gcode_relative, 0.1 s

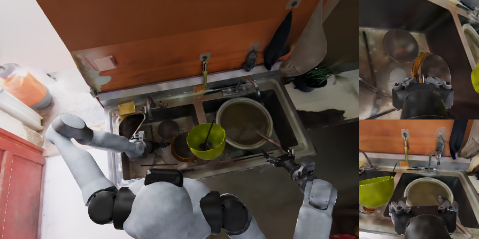R 297 -462 416, 77 28 -58, 35 -94 2, 90. L 390 45 128, 35 -55 -76, -7 -82 57, 12. Camera -19 -43 1409, 41 2 -91, 3 -100 -1

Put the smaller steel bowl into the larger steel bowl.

T2 G91 G1 X2.1 Y1.1 Z-0.9 A0.1 B-0.1 C0.4 S11.9
